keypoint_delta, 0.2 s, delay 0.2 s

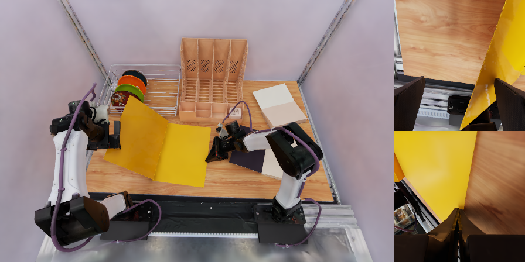R 42 841 346, -76 64 3, 64 76 -2, 0. L -359 665 329, -7 93 37, 100 5 7, 83. Camera 855, -1 86 51, 100 1 0

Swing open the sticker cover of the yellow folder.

R503503496505508499506507498 L460550524522502479513506508
